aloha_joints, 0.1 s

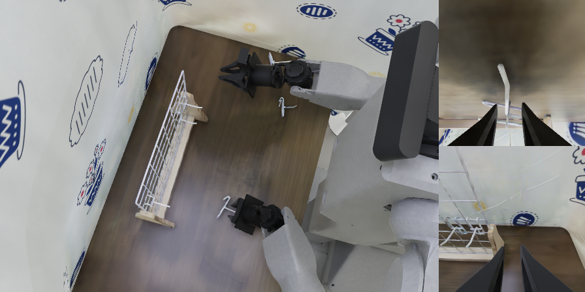R joints 31 -5 -1 125 -7 -25 -1, 444 -223 271, 93 6 -38, 4 -100 -4, 20. L joints -4 38 -59 -104 -120 -14 51, 321 99 24, 56 -4 -83, 7 100 0, 29. Camera 311 264 1431, 7 -24 -97, -96 -28 0
[-0.068, 0.672, -1.022, -1.809, -2.102, -0.240, 0.889, 0.32, 0.547, -0.088, -0.011, 2.175, -0.125, -0.443, -0.014, 0.22]

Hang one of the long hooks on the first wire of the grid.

[-0.041, 0.674, -1.061, -1.790, -2.086, -0.213, 0.884, 0.33, 0.547, -0.088, -0.011, 2.175, -0.125, -0.443, -0.014, 0.22]
